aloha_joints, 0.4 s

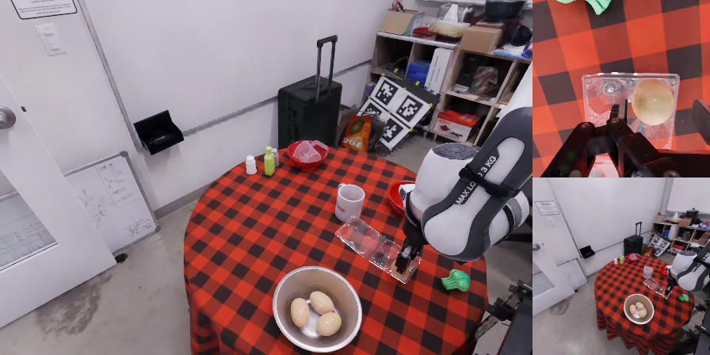R joints -4 28 -2 -148 7 176 -16, 411 -51 74, 0 0 -100, -5 100 0, 62. Camera 313 486 719, 59 -50 -63, -67 -74 -4
[-0.072, 0.494, -0.036, -2.588, 0.121, 3.079, -0.272, 0.70]

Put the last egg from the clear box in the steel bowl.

[-0.086, 0.574, -0.023, -2.555, 0.122, 3.132, -0.277, 0.70]
